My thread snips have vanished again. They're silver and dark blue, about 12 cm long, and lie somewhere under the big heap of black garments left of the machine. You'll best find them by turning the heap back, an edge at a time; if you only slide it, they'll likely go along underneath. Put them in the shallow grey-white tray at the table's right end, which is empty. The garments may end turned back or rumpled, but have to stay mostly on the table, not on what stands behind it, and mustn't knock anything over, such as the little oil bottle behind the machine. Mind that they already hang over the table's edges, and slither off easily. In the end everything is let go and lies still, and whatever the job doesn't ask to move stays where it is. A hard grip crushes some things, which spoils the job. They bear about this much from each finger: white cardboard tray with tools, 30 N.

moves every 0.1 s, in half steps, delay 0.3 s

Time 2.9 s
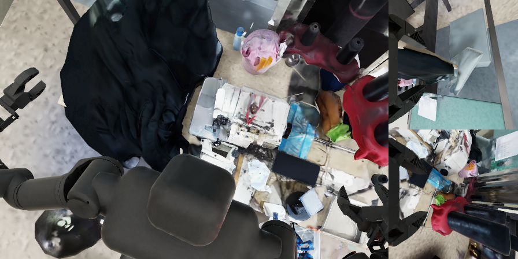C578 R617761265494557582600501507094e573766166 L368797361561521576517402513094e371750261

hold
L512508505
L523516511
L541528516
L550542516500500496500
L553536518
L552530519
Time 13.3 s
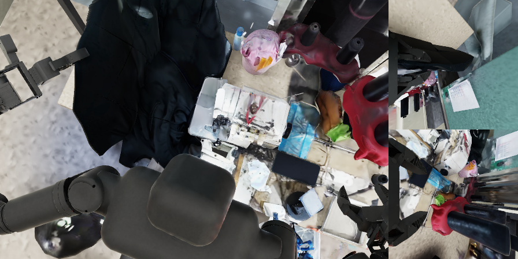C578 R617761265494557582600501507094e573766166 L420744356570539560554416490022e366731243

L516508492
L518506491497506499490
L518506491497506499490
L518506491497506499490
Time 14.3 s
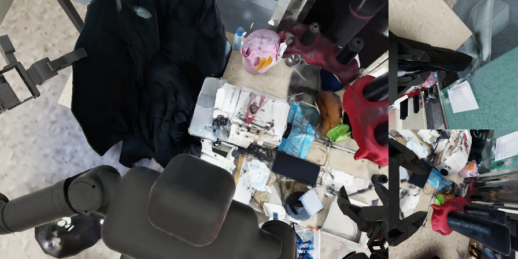C578 R617761265494557582600501507094e573766166 L417746356569539561556418489021e366732243

L447478533513492500483
L441474540515490499484
L449472536514492497485
L459470531513494498490
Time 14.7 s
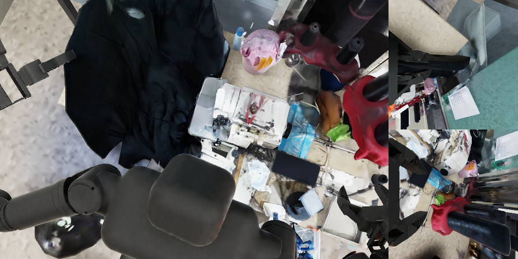C578 R617761265494557582600501507094e573766166 L407751358566542562562422487016e366734245

L473468527513496498490
L480468523512496497490
L489466519510498497490
L494466516510498497490
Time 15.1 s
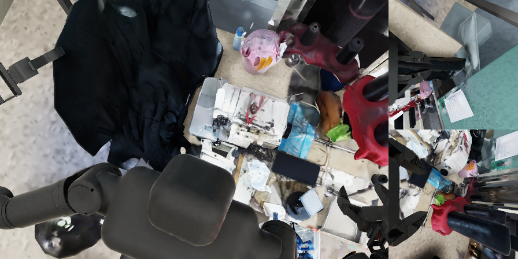C578 R617761265494557582600501507094e573766166 L398752361563541566564424487015e366736246

L497466517510498497490
L496466515509498496490
L498466514507498496490
L498466514507498496490
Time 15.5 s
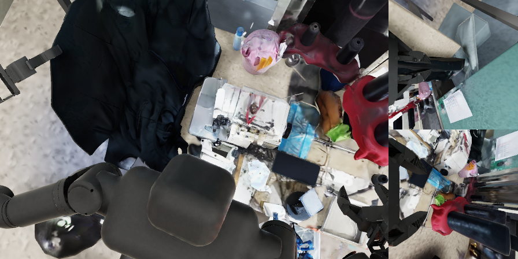C578 R617761265494557582600501507094e573766166 L396752362562541567564424486015e366736247

L496466515510498497490
L496466515510498497490
L485466520509498496490
L475466526509496496490
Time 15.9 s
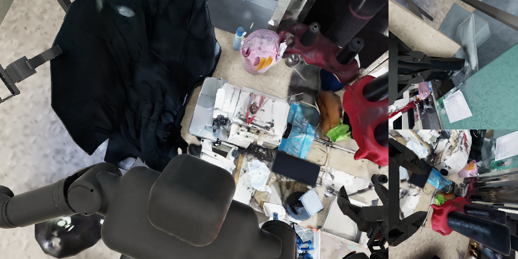C578 R617761265494557582600501507094e573766166 L396752362562541567564424487015e366736247

L458470532509494496490
L450470534509492496490
L444470536509492496490
L443470534509494496490
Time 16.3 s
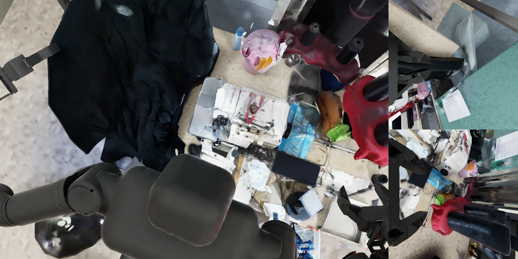C578 R617761265494557582600501507094e573766166 L394752364562539568563424486015e366736248

L445470533509494496490
L446468535509492496490
L446468535509492496490
L448468534511494495490
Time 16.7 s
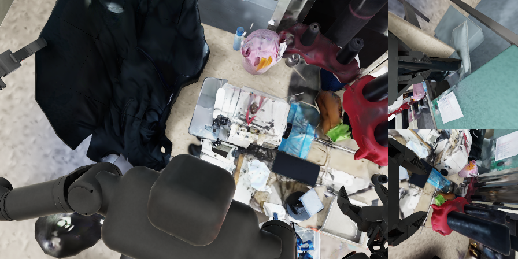C578 R617761265494557582600501507094e573766166 L383752368560538570562423488015e365734253

L455468531511494495490
L463470529509494496490
L476470523507496496490
L483470520507498496490
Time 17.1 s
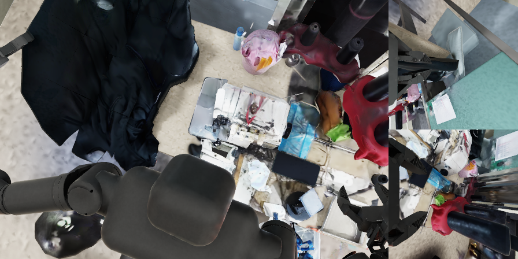C578 R617761265494557582600501507094e573766166 L373751373558536573561422489015e365732258

L492472515508500498490
L497472512508500498490
L501472511508500498490
L501472511508500498490e497490499
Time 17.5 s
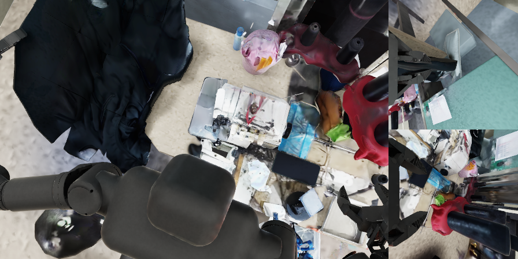C578 R617761265494557582600501507094e573766166 L369751375557534575560421491015e364730261

L501472511508500498490e497488499
L501472511506500499490
L501472511506500499490
L501472511508500498490
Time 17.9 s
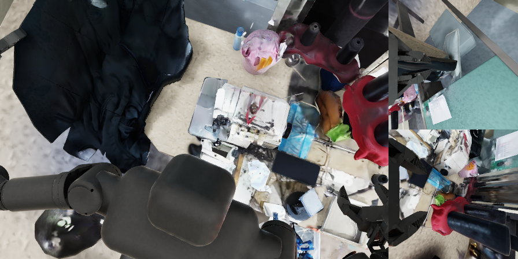C578 R617761265494557582600501507094e573766166 L368751375557534575560421490015e364729261

L501474511508500498490
L501474511508500498490
L512464507510502506490
L522452505511506513490
L538438495514510520490
L546434489513510527490
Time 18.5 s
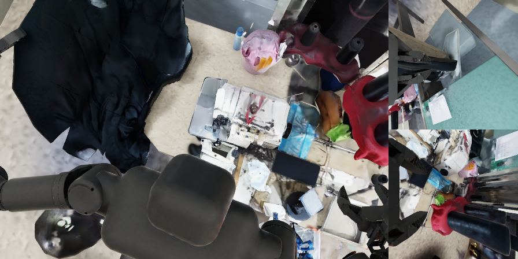C578 R617761265494557582600501507094e573766166 L369750375557535575561422490015e364729260

L556434486512510530490
L560438486512510530490
L564446484510510529490
L565452482508508530490
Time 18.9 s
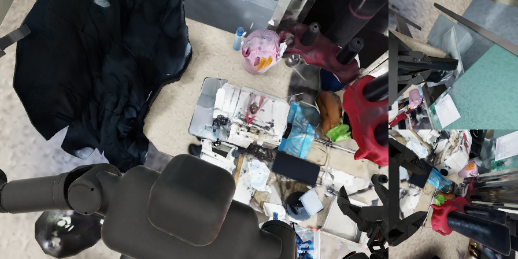C578 R617761265494557582600501507094e573766166 L376742374555541573572433483015e364728258

L566458481508508530490e497478486
L566462481508508530490e497472488
L565468484504506527490
L567472483503506525490
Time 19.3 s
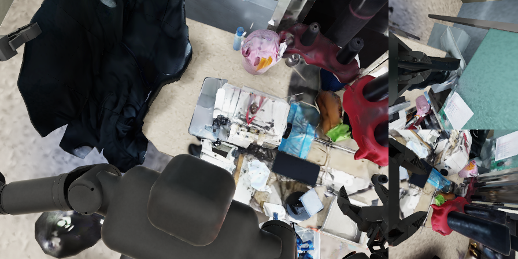C578 R617761265494557582600501507094e573766166 L388734371549549572584451476015e364727256

L571472485505506524490
L578470486504506522490
L579474488503506521490
L579476488505506520490
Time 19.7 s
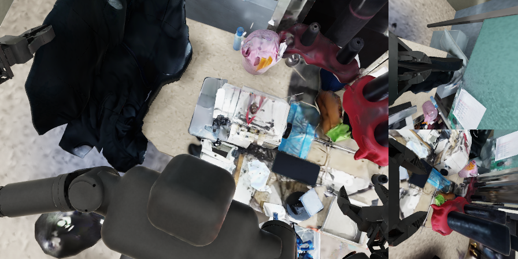C578 R617761265494557582600501507094e573766166 L400729366541556571591468473015e363722255

L579482488505504520490
L579484488504504518490
L579486488505504515490
L579486488505502515490
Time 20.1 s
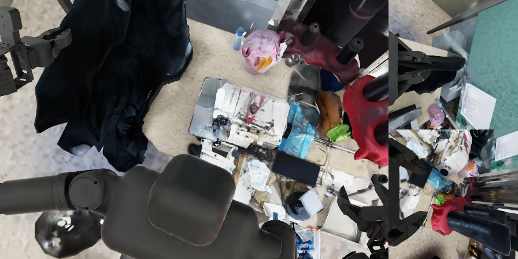C578 R617761265494557582600501507094e573766166 L413726362534562571594483470015e363718257

L579486488505502511490
L581486487504502505490
L576486487504502503490
L578486486505502502490
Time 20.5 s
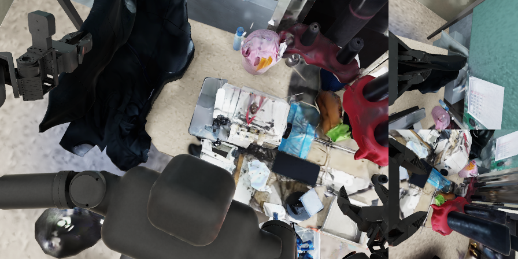C578 R617761265494557582600501507094e573766166 L428726359526565571595495469015e364714262

L576486487506502504490
L576486487506502504490
L566486490
L554486492504502500490
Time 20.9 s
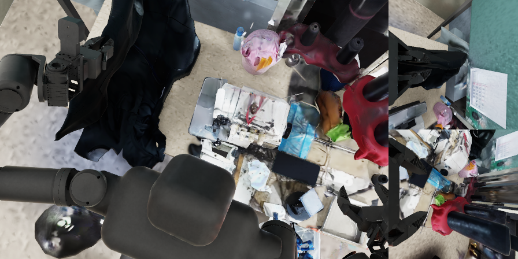C578 R617761265494557582600501507094e573766166 L442726355524566571595498469016e365712270

L538484497
L530484498
L517484503
L509484505
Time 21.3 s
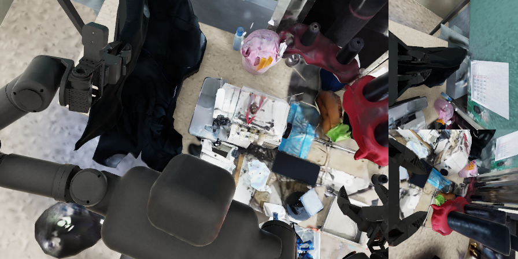C578 R617761265494557582600501507094e573766166 L453726352523566571595501469016e367712279

L505484506
L505484506
L505484506
L504484507
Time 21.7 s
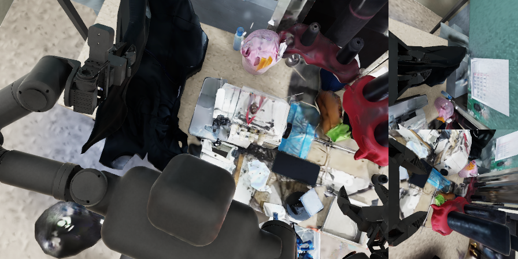C578 R617761265494557582600501507094e573766166 L455726351523566571595501468016e368712282

L501488506
L501490506
L500492504
L501494502
